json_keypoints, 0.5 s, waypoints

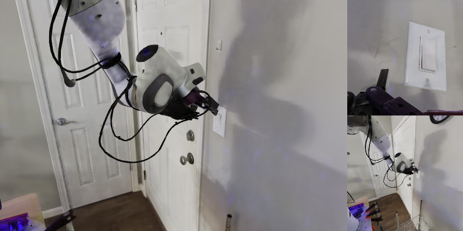R 699 79 255, 76 8 -65, -16 98 -7, 88. Camera 141 -479 525, 55 76 -35, 81 -59 -1
{"arm": {"points": [608.1, 69.7, 332.0, 708.0, 26.2, 258.3, 690.6, 132.1, 250.8]}}

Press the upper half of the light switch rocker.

{"arm": {"points": [616.8, 101.9, 318.8, 722.7, 64.9, 250.3, 705.2, 171.0, 250.2]}}
